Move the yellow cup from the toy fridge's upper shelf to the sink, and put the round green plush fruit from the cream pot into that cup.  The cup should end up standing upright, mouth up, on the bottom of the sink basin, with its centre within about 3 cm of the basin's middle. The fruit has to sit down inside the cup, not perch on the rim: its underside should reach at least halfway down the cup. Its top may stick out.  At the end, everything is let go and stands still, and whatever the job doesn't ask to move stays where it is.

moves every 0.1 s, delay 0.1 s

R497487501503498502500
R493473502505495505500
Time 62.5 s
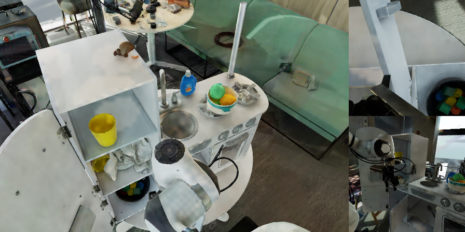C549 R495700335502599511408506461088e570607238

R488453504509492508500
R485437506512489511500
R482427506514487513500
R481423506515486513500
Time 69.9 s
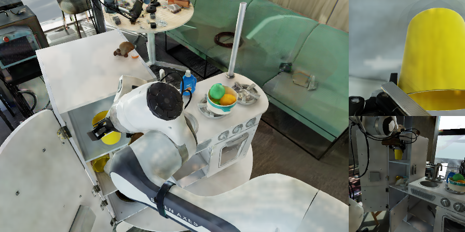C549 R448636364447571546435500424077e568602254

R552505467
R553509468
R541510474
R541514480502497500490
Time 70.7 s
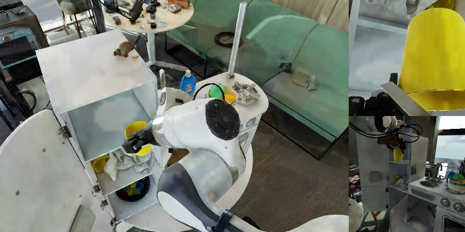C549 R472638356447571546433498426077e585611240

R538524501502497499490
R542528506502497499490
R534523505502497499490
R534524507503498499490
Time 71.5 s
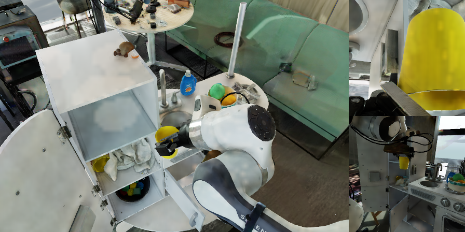C549 R491650361446572544434496425077e593617237

R530523516505498499490
R533527520505498499490
R527522515505498500490
R523522520505499500490
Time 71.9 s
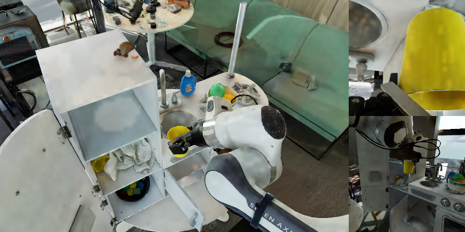C549 R500656366446572543434496425077e594618237

R520523525505499499490
R521527532505499499490
R515523527504498498490
R508523531504498498490
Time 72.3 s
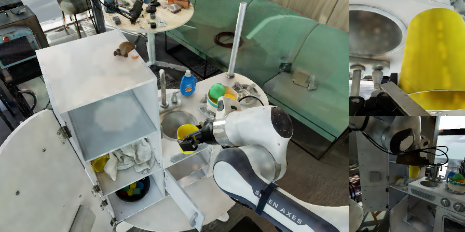C549 R507662373446571544434496425077e595617240

R502520536504498498490
R500520543504498499490
R500515536504498499490
R495513539503498498490
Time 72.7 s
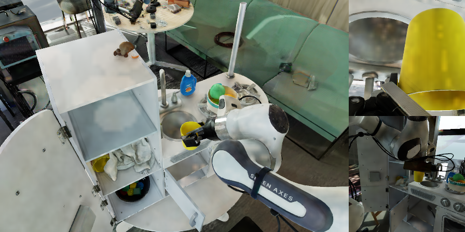C549 R509669382446571545434497425077e594613248

R491511541503498499490
R488510542503498499490
R489510540503498499490
R489508535504499499490
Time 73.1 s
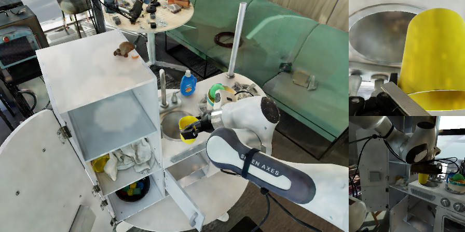C549 R507672392446571544434497425077e591609259

R491506530504499499490
R492504525504499499490
R494503521503499499490
R495502518503499500490
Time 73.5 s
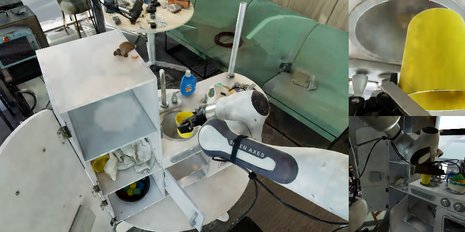C549 R505675400446572544434497425077e587607267

R496502516503499500490
R496502514503498500490
R496502513504498500490
R496501513504499500490
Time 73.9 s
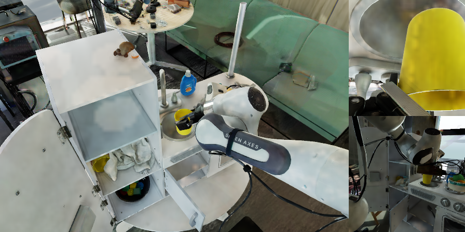C549 R504675403446572544434497425077e584606271

R497501510504499500490
R497500507503499500490
R498500505503499500490
R499500504503499500490
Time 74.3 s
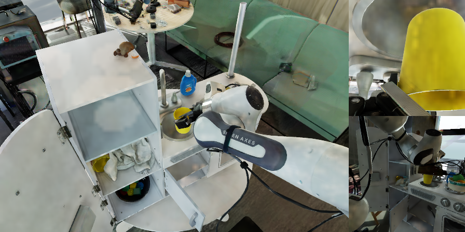C549 R503676405446572544434498425077e583606273

R499500503503499500490
R499500503503499500490
R499500502
hold
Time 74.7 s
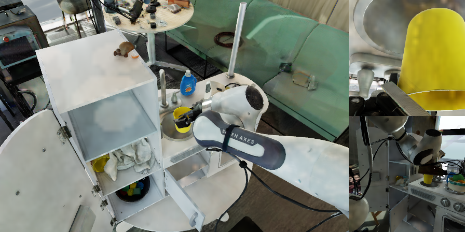C549 R503675406446571545435499424077e583605274

hold
hold
hold
hold
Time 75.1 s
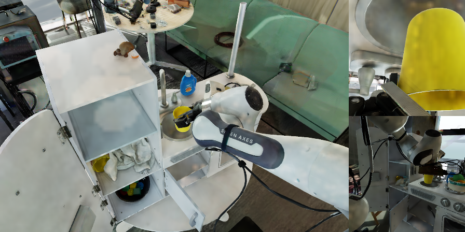C549 R503675406446571546435500424077e582605274

hold
hold
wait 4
R495508508
R490517516
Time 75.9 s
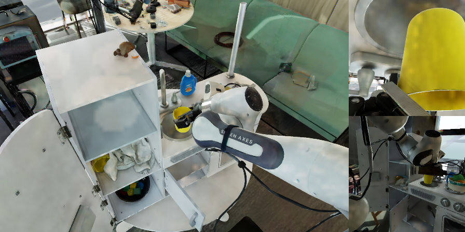C549 R503676406446571546435500424077e582605275

R487528520
R487532521
R489528520
R493523517
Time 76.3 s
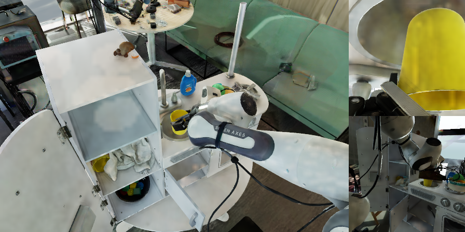C549 R500684409444570545435498424077e581606281

R496517514
R498514511
R499510509
R499507508
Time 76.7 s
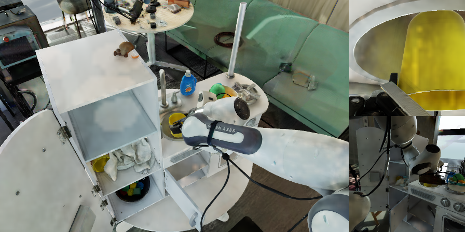C549 R498691411445570545435498424077e578606287

R499506507
R499506506
R499506506
R499507505
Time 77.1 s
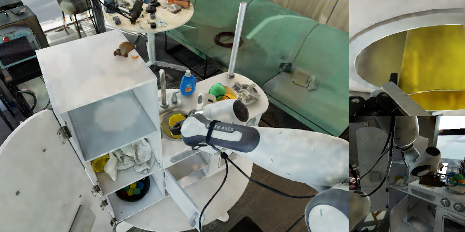C549 R498694412445570545435498424077e578606289

R499505504
R499502504
R499501503
R499500502
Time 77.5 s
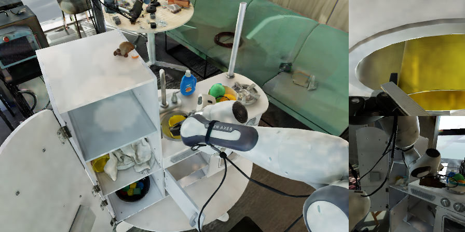C549 R498696413446570546435499424077e578607290

R499500502
R499500502
R499500502
hold
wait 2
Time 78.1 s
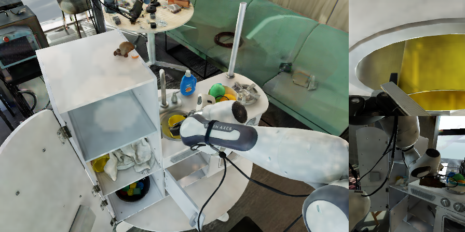C549 R498696413446570546435499424077e577607290

hold
hold
hold
hold
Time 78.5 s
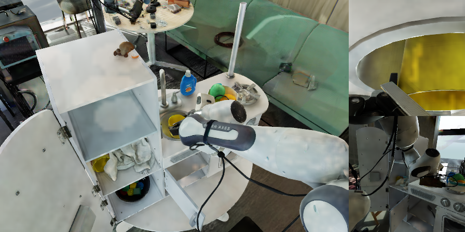C549 R498696413446570546435500424077e576606290

hold
R501500499499500500514
R501500499499500500512
R501500499499500500512
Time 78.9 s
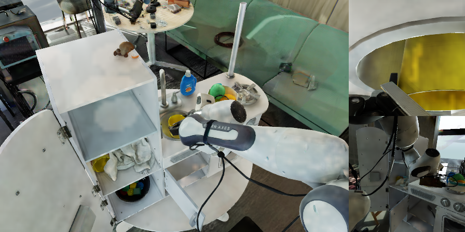C549 R498696413446571546435500424079e576606290

R500500500500500500506
hold
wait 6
R503484498
R506469496
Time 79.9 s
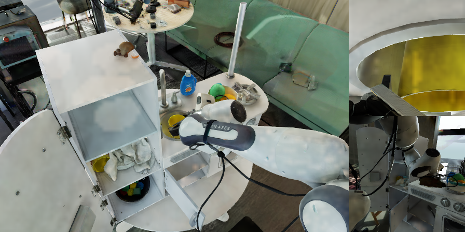C549 R498696413446571546435500424088e576606289

R510450494499499499500
R514437493498498498500
R521431496496497496500
R527429498495496495500
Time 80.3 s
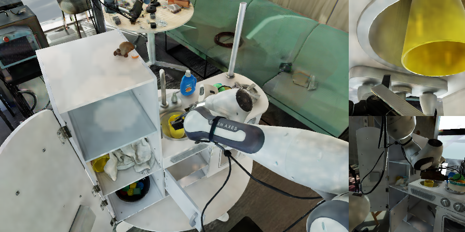C549 R501683413447572544437501423088e577604283

R538433504495496495500
R546439510495496494500
R547454515496496494500
R546468518496496494500
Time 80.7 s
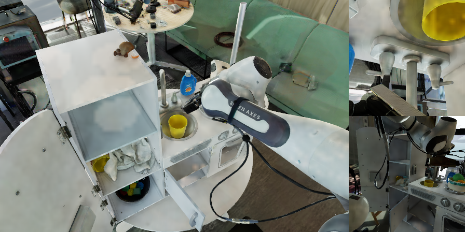C549 R511664414448577538441499420088e578604277

R544479521497496493500
R530489518498497494500
R528494521499497494500
R529497523498496494500
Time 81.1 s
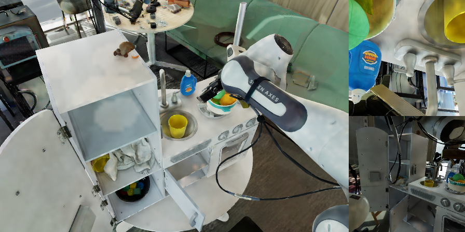C549 R524657419450580533443499418088e578604280

R535498527498495494500
R528497522499496495500
R528496523499497494500
R525496520499497494500
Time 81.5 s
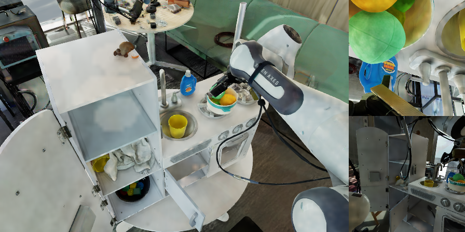C549 R534657424452583529446498416088e572604286

R520496517500498494500
R520495515500498495500
R520496512500498496500
R518500509499498497500
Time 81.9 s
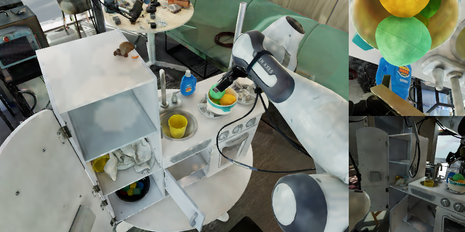C549 R539656429455585528447500415088e567604291

R517503508
R514504508
R513504508
R511504508497500502500
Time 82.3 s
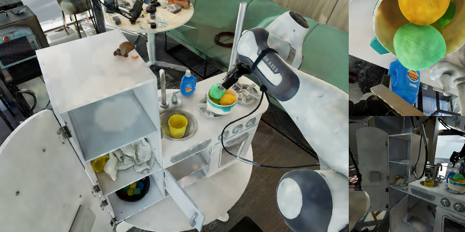C549 R544656432458586527449502414088e570606294

R510504507497500501500
R509505507
R508505507
R507505507
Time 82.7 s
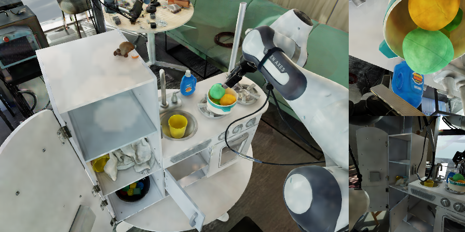C549 R547655433457587526450502413088e574608296

R505505505
R503505504
R502506503
R501506502
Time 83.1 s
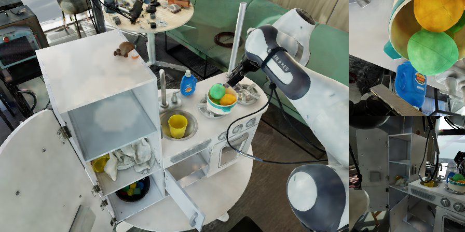C549 R549655434457586526450502413088e576609298

R501506502
R501506502
R501505502
R501503501
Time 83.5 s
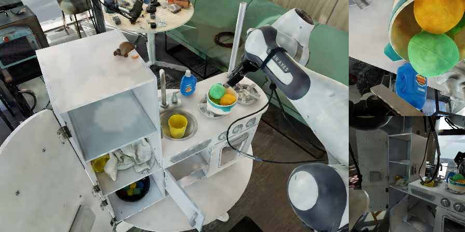C549 R549656434457587526450501414088e577609298

hold
hold
hold
hold
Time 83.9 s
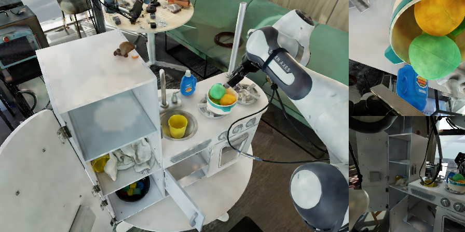C549 R549657435456586525449499414088e578610299

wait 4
R495513501
R490524502
R489525502
R488528505
R489527508
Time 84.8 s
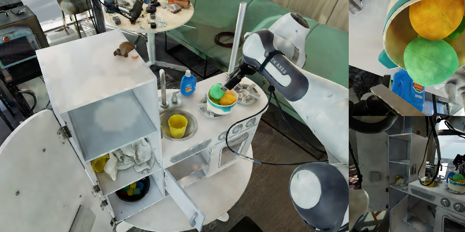C549 R547661434457587523450498413088e578610299

R490525509
R490523509
R493518508
R495516508
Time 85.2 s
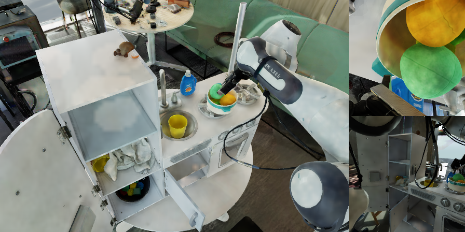C549 R544667435457587523450498413088e578611300

R496514508
R496514508
R495514508
R495515508
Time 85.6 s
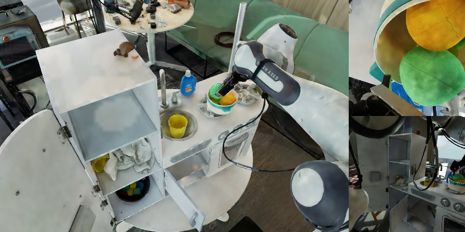C549 R543669435457587523450498413088e579611301

R495513508
R497511507
R498508507
R499506506
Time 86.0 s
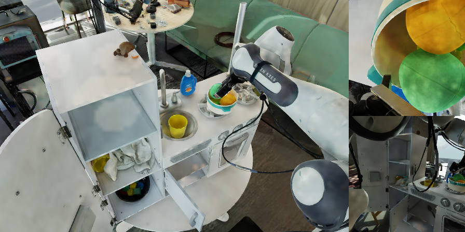C549 R542672436457587523450498413088e579612302

R500506506
R500505506
R499505506
R499505504
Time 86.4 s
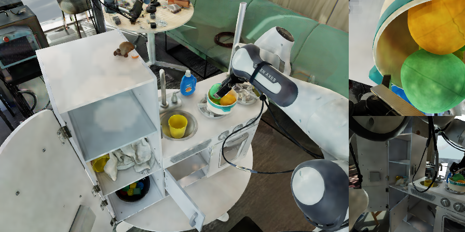C549 R542672437457587524450499414088e580612302

R499504502
R500502501
hold
hold
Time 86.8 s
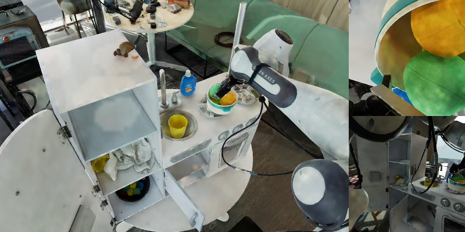C549 R541673438457587525449500414088e580612302

hold
R501499500500500500460
R501499500500500500460
R501499500500500500460
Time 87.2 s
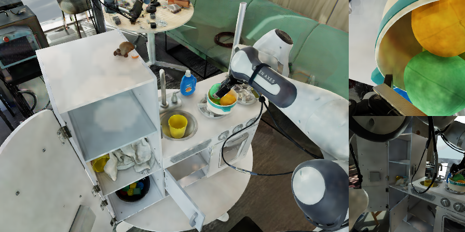C549 R541673438457587525449500414080e580612302

R501499500500499500460
R500499500500499500460
R500499500500500500460
R500499500500500500460
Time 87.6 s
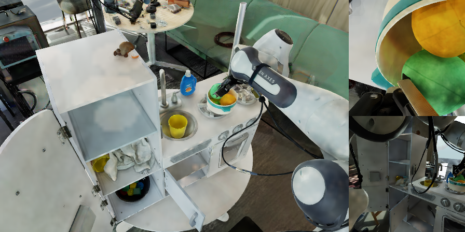C549 R541673438457587525449500414055e580612302

R500499500500500500460
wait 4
R500487499
R499474499
R490460492
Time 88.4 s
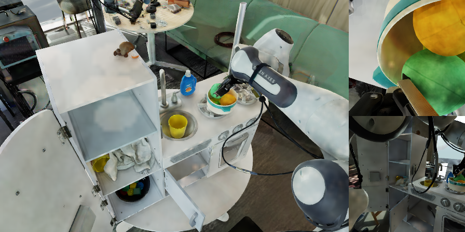C549 R542672438457586526449500414055e580612302

R481451483
R471461473
R466475466
R464489463
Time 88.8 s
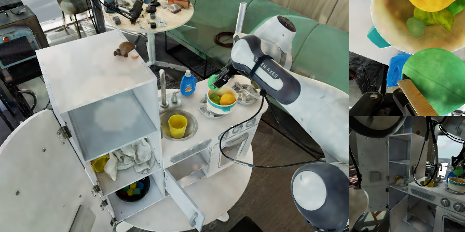C549 R536659436455585527450501414055e578610299

R464504462497500497490
R465513462497501497490
R466518465497502497490
R467523469498502498490
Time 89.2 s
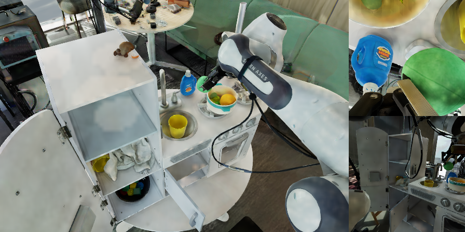C549 R524655426456586526451501413055e572605291

R466526471
R468527473
R470529474
R474529476
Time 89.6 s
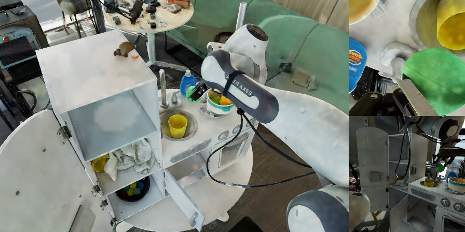C549 R514661418459587525450501413055e570604286

R479528478
R484524481
R489517485
R492515488
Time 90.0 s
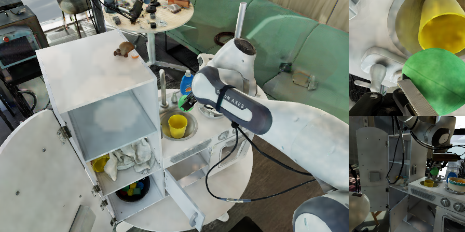C549 R507668414459587525450501413055e571603284

R494514490
R495514491
R495514491
R495513491
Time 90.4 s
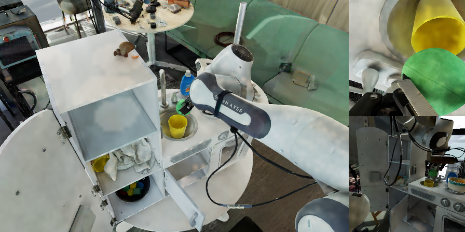C549 R506671412458587525450501413055e572604284

R495513491
R496513491
R497511492
R498508493
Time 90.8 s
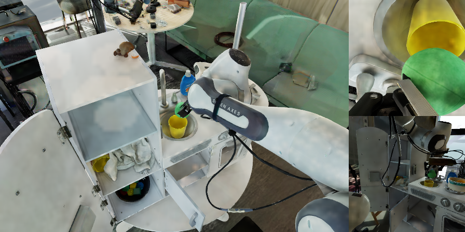C549 R504674411458587525450501413055e572604284

R498505494
R499504494
R499503494
R499503495
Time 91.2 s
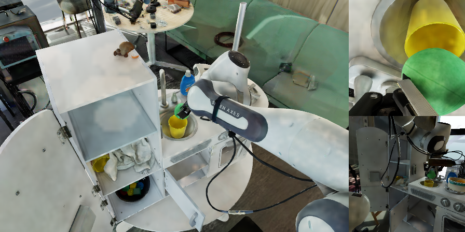C549 R504675411458587525450501413055e572604283

R500502497
R500501498
hold
hold
